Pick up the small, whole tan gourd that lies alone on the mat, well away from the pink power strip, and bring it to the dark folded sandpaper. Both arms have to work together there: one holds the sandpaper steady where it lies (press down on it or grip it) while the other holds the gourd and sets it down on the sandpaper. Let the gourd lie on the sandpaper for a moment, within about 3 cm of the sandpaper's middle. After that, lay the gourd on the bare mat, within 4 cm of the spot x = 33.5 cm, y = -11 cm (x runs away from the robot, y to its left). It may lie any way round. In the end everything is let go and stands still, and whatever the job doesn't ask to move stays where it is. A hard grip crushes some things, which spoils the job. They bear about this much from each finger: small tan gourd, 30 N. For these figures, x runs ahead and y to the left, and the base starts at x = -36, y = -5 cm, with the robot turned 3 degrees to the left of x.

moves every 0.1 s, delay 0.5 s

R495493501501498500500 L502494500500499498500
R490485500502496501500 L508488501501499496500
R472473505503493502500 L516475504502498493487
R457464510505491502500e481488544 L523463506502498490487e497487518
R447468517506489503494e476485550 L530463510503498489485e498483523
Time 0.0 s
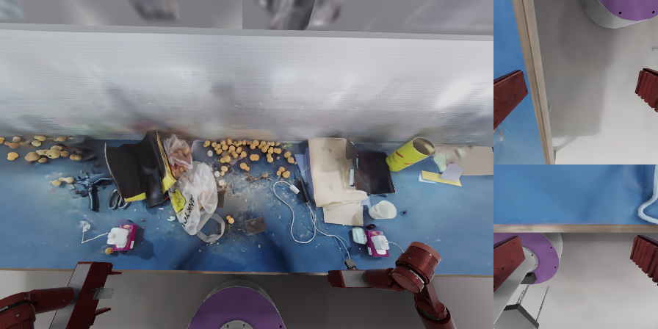C564 R589690225502599488600498500092e643656178 L385685216501600491501491400093e333654165 E500551

R446475520505489502494 L531466513503497491488
R444483523505490502495 L537472516503497489485
R443487524505490502500 L541477518503497487488
R443492525505489502500 L543484519502497488486e513498517
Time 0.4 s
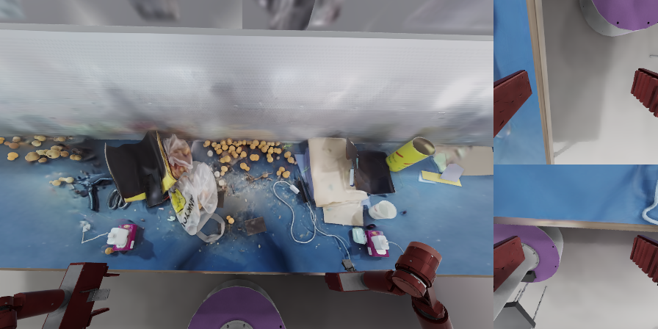C564 R579680227501600492600500508093e637655186 L391675217512599492503492400082e334653168 E500551

R442495526506489503500 L544487521503498489489e514499517
R443498527505490503494 L543492522503498489485
R444500528505490502494 L544496523502497489488
R444502529505490502495 L544500523502497489485
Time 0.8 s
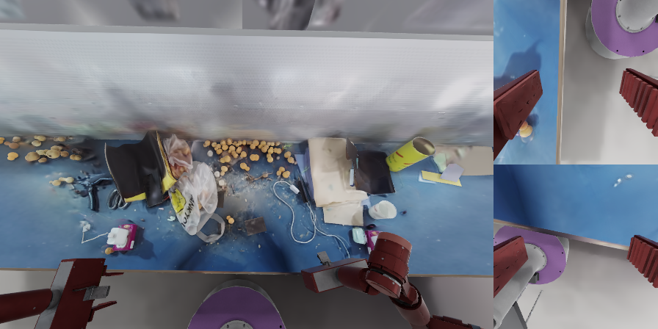C564 R555672236498600499597502524086e622650204 L404664223527596498508496400063e337651177 E500551

R445504529505490502500e452503510 L544502523502497489488
R445507529505490502495e451506505 L543505523502497489486
R445509528505490503500 L542507524502497489488
R447511530505490503495 L541511524502497489485
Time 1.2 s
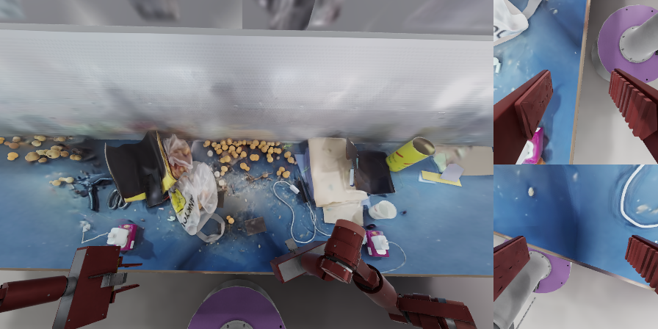C564 R531671247494600507592503539082e605647214 L421660233542591504512499401045e343652182 E500551

R448512532504490502500e453503498 L540513524502498489488
R456512526504490502500e460505495 L533512520502498489489
R465511519505490503500 L527510516502497489492
R479508513503493502500 L518507510502498492491
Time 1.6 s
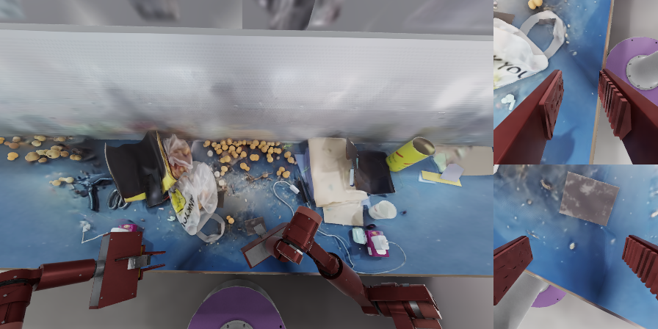C564 R508674260490599514585502553077e586646218 L437662244556583510518500402026e351658183 E500551

R487505508502495501500e484507493 L512504506501499495493
R493501503e488508492 L508501503500499497500e508506496
R497501497 L505500500e507504498
R499501498 L504499500
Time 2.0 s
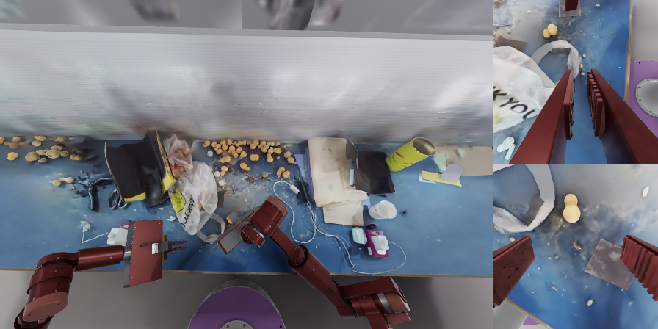C564 R489679272484597519575500566075e572647217 L449667254567572515522500402008e357663180 E500550

L504498500
L504498500
L504499500
L502499500
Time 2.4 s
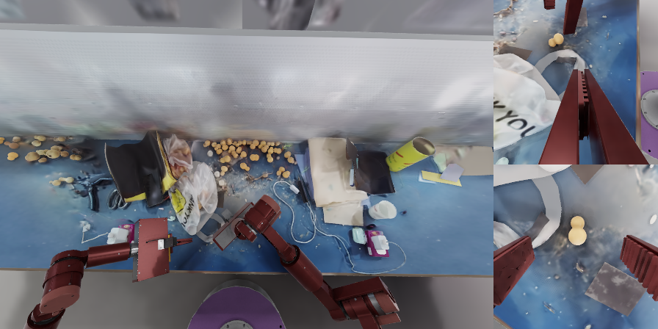C564 R486680274483596521572498569075e568648215 L451669255570569517523500403000e360666178 E500550

hold
hold
hold
R499509502500505500483
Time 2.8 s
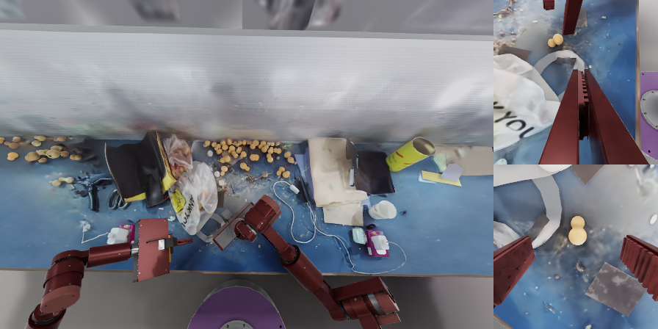C564 R486680274483596521572498569075e568648215 L452669255570569517523500403000e360667177 E500550

R499519504500509501483
R498525504499509501481e486516484
R497526505499509500485e482516482
R495520502499505500482
R497512502500501500485
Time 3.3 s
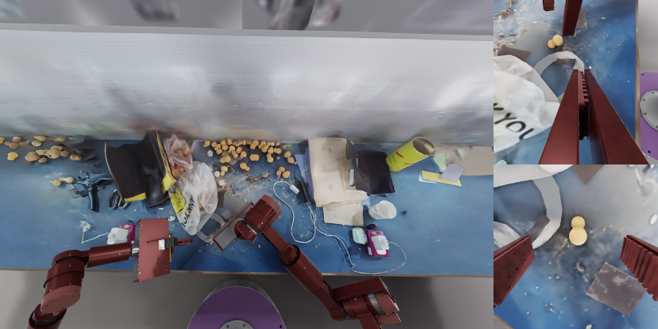C564 R486681274483596521575499566064e567649214 L452668255570569517523500403000e360667178 E500550

R499505501500500500494
Re495503496
Re495503496
hold
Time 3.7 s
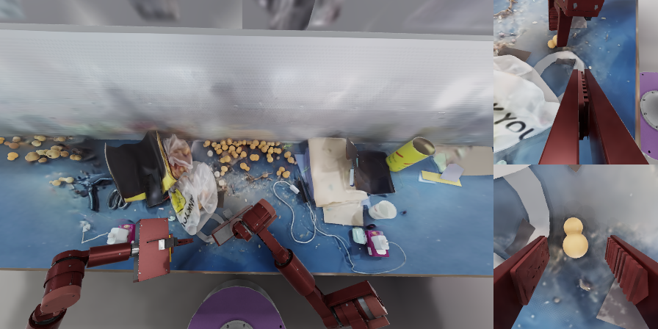C564 R485691276485596522582500557040e564654210 L452668255570569517523500403000e360667178 E500550

hold
hold
R500500500500500500495 L500500500500500500507
R500500500500500500495
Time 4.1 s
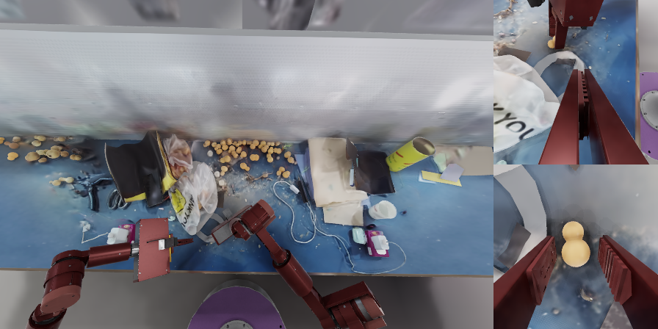C564 R484692277485596522582500557035e563655208 L452668255570569517523500403000e360667178 E500550

R500500500500500500493
R500500500500500500493
R500500500500500500493
R500500500500500500493
R500500500500500500493
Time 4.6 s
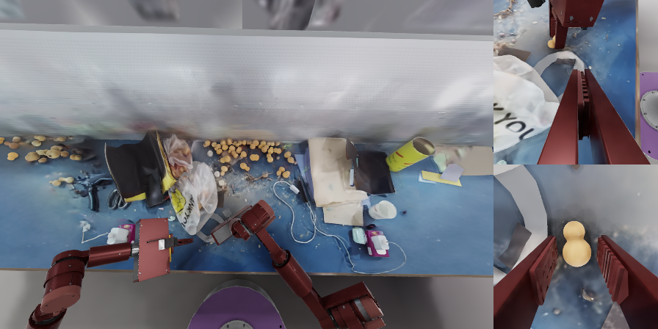C564 R484692277485596522582500557032e562655208 L452668255570569517523500403000e360667178 E500550

R500500500500500500493
R500500500500500500493
R500500500500500500495
R500500500500500500495
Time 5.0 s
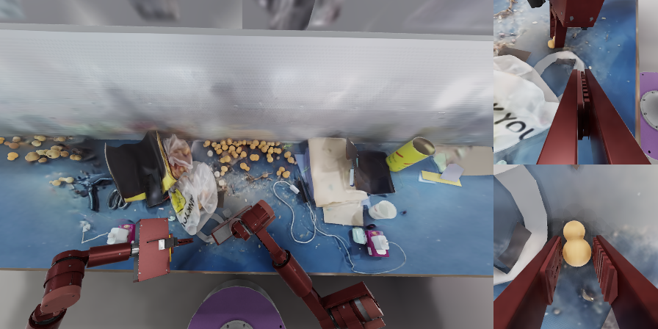C564 R484692277485596522582500557023e562655208 L452668255570569517523500403000e360667178 E500550

R501493500500499500507 L509502502
R503486499 L517505505
R518478495500498500500 L537510511501500499500
R532471493501497500500e513506497 L553515517
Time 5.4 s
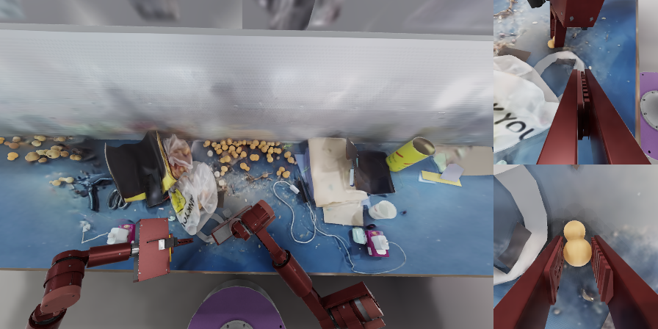C564 R484692277485596522582500557022e562655208 L452668255570569517523500403000e361667178 E500550

R550482490501497500500e525515489 L559517517
R560495484500498500500 L559517517500501499500
R553509487499498500500 L559520516
R538518491499497500500 L558522516501500499500
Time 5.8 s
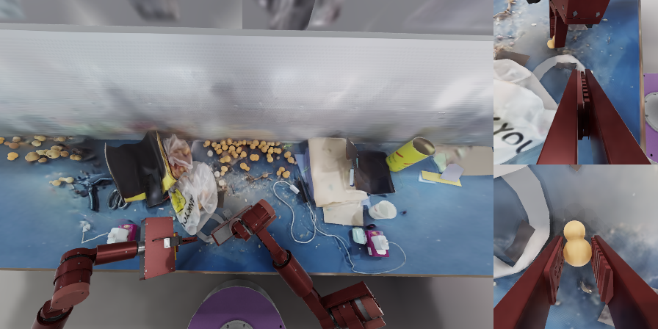C564 R486687275484596521580500560022e565656208 L459671258571569518524501403000e366667180 E500550

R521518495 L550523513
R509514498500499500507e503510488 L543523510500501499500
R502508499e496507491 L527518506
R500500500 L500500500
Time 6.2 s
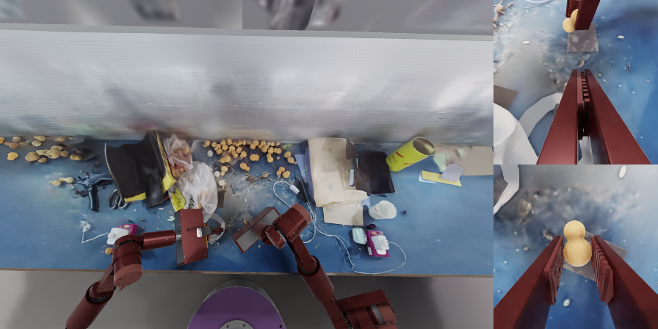C564 R508682271483596521578500563020e575661205 L484679267572568517524500403000e381667186 E500550

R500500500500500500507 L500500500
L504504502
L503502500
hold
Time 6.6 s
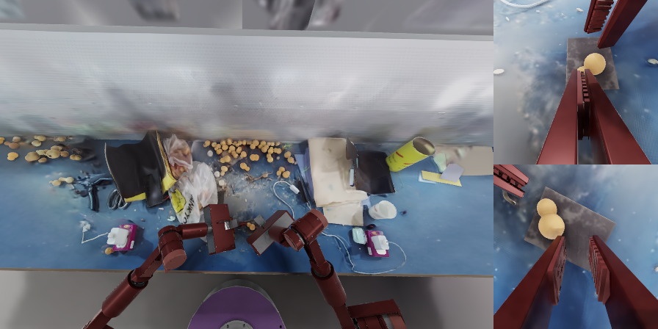C564 R514689269483597520576500565019e581665201 L502689272573567517522500403000e392666190 E500550

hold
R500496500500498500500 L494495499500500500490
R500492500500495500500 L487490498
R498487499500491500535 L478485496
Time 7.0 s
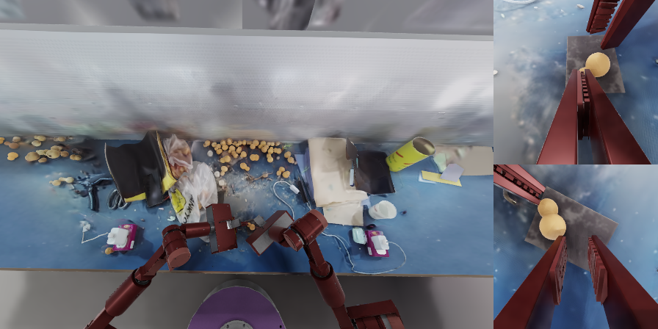C564 R514689270483596520576500565017e581665200 L501689272572567517523500403000e393666190 E500550

R496482500500488500535 L470482495
R492483499501488500515 L468484496
R488487497501488500500e488495505 L469488496
R489494497500490500500e487498501 L477493497
R491498498500494500500 L486496498
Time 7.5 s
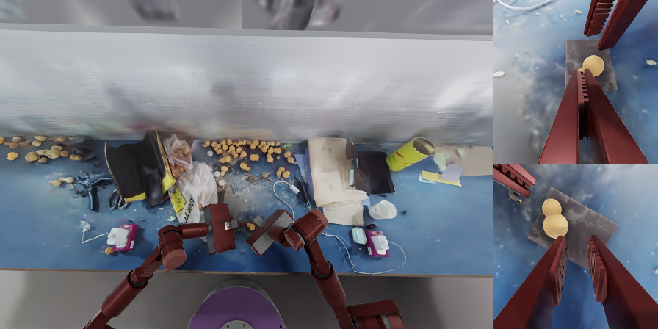C564 R513686269481596519571500571037e580664202 L497684271573567517522501402000e390666190 E500550

R497500499 L494499499
L498500500
hold
hold
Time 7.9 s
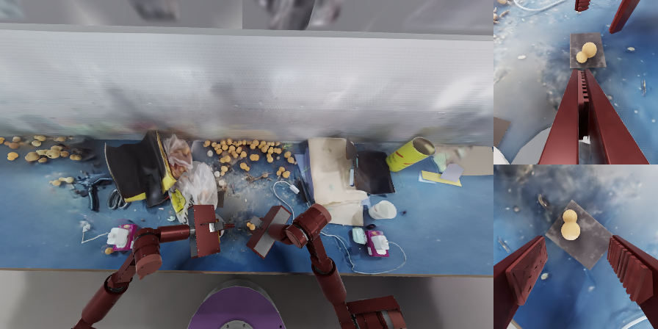C564 R509680268478596516557499582052e579661204 L485679269572567517522501403000e383666188 E500550

R497508502500499500494
R495517503500499500494
R494522504500500500491
R494525503499500500492
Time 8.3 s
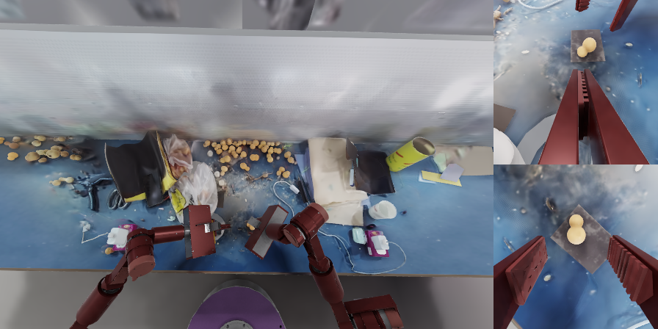C564 R509681268478596516556499583052e577662204 L484679269572567517522501403000e381666188 E500550

R496518502499500500490
R498511501500500500492e493506492
R499505501e493505493
R499502499
hold
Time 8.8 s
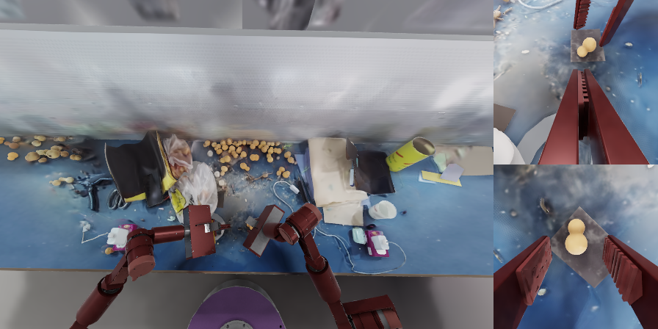C564 R506689270478596515555499584042e577663202 L484679269572567517522501403000e381666188 E500550

hold
R500500501500500500495 L500500500500500500507
R500500500500500500495
R500500500500500500493
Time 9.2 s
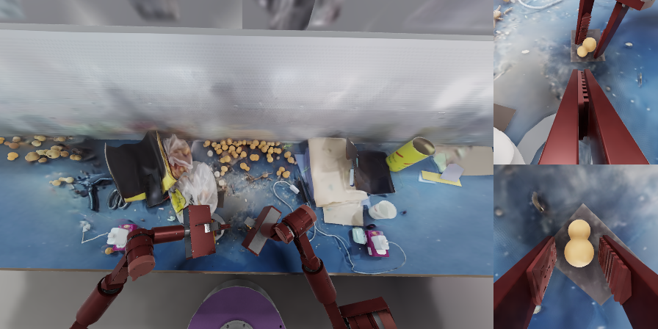C564 R506692270478596515555500584035e575665200 L484679269572567517522501403000e381666188 E500550

R500500500500500500493
R500500500500500500493
R500500500500500500493
R500500500500500500493
R500500500500500500493
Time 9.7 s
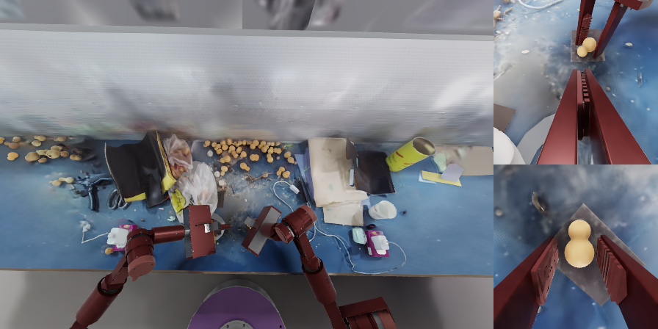C564 R506692270478596515555500584029e575665200 L484679269572567517522501403000e381666188 E500550

R500500500500500500493
R500500500500500500495
R500500500500500500507
R504495499500502500500
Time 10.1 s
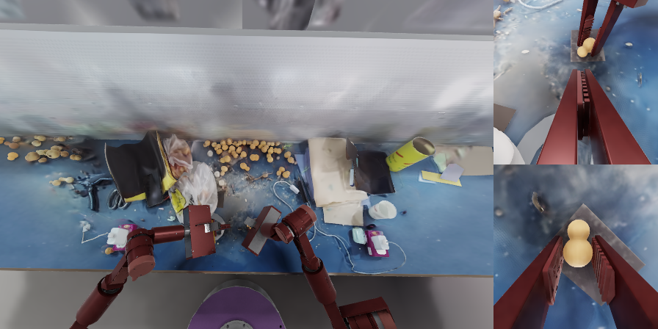C564 R506692270478596515555500584022e575665200 L484679269572567517522501403000e381666188 E500550

R508489498500505500500
R522482496500509500500 L526509504500499501500
R535477494500511500500 L552519507500498501500
R525493500500512500500 L552525505500498501500
